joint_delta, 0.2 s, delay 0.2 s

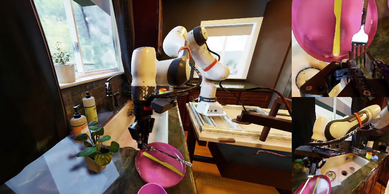R joints 27 42 35 -91 -21 135 86, 392 622 87, -3 20 -98, 35 92 18, 25. Camera 309 934 377, 21 -93 -31, -97 -22 0

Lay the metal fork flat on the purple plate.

R527509476518475491533475
